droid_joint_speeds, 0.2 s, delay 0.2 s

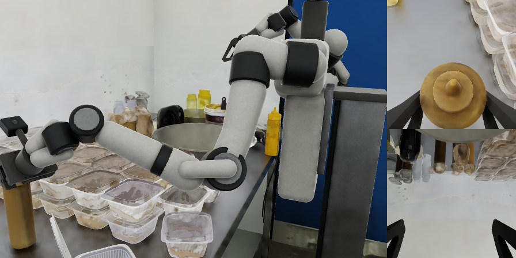R joints 49 77 126 -136 15 -68 -80, 283 -256 418, 79 -2 -62, 0 100 -2, 89. L joints -5 26 31 -107 -10 52 -62, 548 442 172, 76 -21 -61, -27 -96 1, 55. Camera -99 957 486, 38 -89 -25, -92 -40 2

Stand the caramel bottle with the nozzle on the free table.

[0.00, 0.00, 0.00, 0.00, 0.00, 0.00, 0.00, 0.01, 0.00, 0.01, -0.01, -0.01, -0.01, -0.02, 0.00, 0.18]
